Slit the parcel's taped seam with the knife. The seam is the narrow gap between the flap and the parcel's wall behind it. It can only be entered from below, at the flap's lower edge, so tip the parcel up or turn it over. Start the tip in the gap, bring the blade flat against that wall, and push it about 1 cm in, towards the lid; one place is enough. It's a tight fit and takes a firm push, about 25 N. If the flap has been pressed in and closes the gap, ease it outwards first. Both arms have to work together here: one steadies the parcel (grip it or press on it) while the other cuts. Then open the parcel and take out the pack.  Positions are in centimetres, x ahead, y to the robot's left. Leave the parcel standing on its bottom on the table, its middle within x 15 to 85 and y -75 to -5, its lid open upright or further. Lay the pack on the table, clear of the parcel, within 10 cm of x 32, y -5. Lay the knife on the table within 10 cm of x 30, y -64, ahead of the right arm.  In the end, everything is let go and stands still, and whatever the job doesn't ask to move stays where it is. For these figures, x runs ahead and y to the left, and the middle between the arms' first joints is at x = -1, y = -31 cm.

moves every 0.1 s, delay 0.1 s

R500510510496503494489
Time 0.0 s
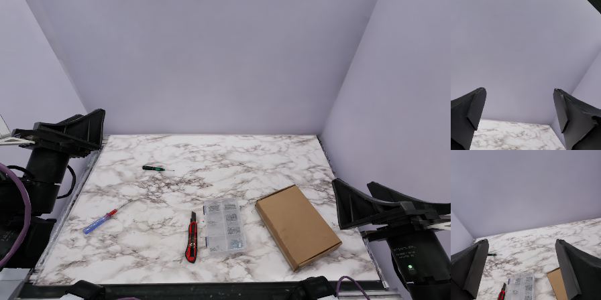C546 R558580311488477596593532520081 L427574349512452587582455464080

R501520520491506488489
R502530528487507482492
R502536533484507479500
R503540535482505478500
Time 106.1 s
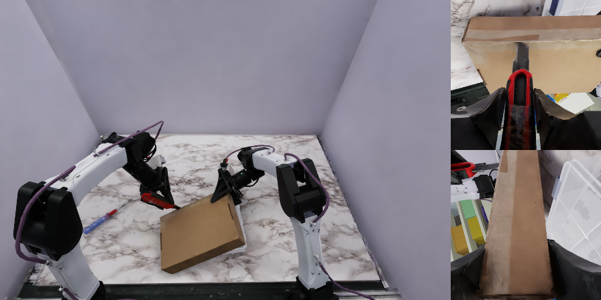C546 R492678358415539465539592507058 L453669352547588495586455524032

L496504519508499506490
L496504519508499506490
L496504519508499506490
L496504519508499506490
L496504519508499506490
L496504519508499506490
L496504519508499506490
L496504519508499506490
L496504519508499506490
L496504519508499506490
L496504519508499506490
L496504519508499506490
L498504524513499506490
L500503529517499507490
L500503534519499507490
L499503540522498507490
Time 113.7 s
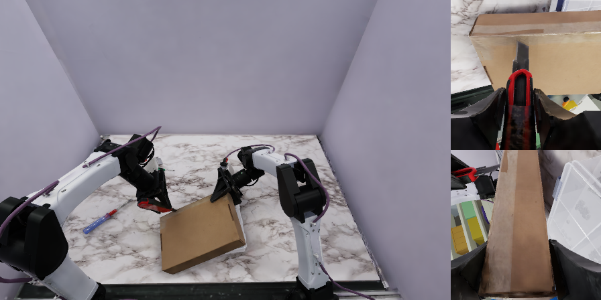C546 R492678359415540465540592508063 L452668348542590504588458520032

L501511500
R501499500500502503504 L500511500
R501498500501504506500 L499511501
R502498500503510506500 L499511501
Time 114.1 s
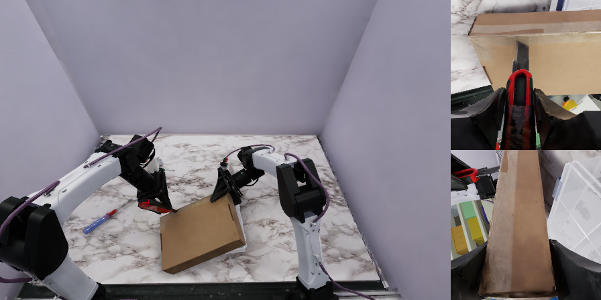C546 R492679358415539465539592507066 L452669348543590504588458520032

R502495500506516506500 L499511501
R500488505510521505500 L499511500
R498483513514524506500 L499510499
R496485520516526505500 L499507500
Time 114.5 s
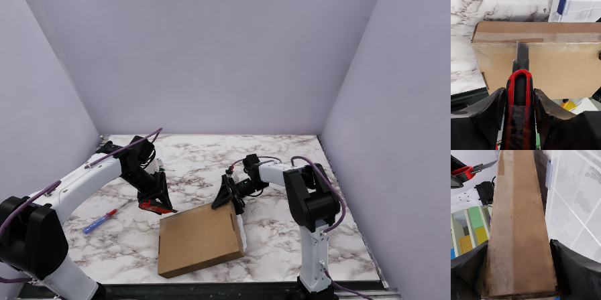C546 R493679353410537478538593501066 L452670348542591504588458521032

R497491522516527504500 L499504501
R498494523515527502500 L499503501
R498493524515526502500
R497492524514520499500
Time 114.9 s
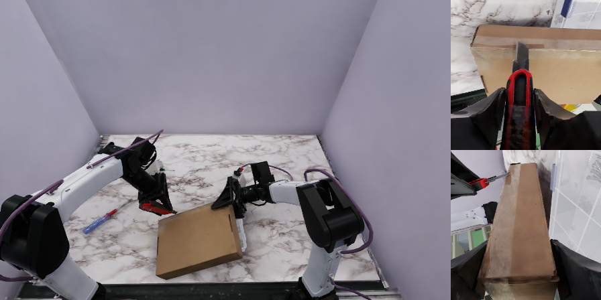C546 R494679352407536497536593500066 L452671348541591504589459522032

R497492524513515496500
R498494521512511496460
R498498516510508496460
R499497513509506497460
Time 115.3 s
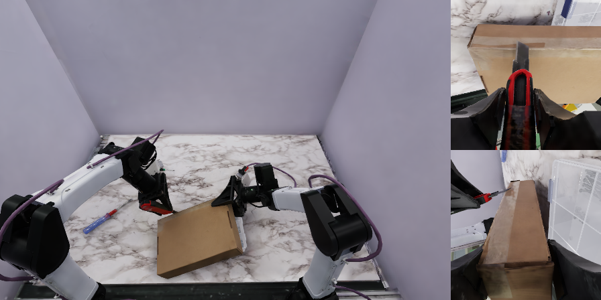C546 R494679355408538509538592501060 L452671348541591504589459522032

R499498513508506498460
R499498513508505498460
R499498513508505498490
R499498513508505498490
R499498512508505498490
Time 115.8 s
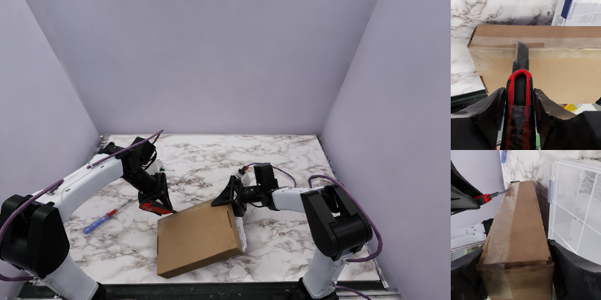C546 R493679356408538511539592502060 L452671348541591504589459522032

R499497510507504498490
R500497508506503499490 L500499498
R501497505504502500490 L500499497
R501498503 L500499497
